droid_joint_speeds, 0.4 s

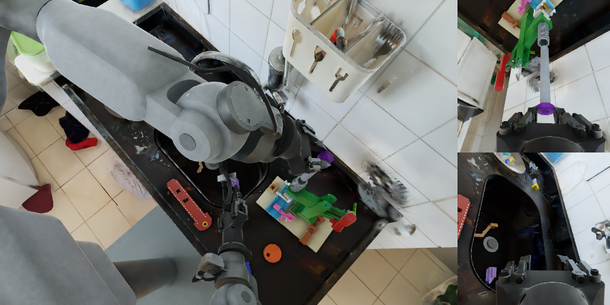R joints 30 20 -105 131 16 -15 15, 406 -48 317, 59 65 -48, 67 -7 74, 43. L joints -57 -73 71 -97 36 -32 44, 543 -159 582, 55 -44 -71, 63 78 1, 27. Camera 293 -157 1080, 23 25 -94, 73 -68 0

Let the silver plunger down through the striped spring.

[0.00, 0.00, 0.00, 0.00, 0.00, 0.00, 0.00, 0.50, -0.03, 0.00, 0.11, -0.05, 0.03, 0.12, -0.07, 1.00]
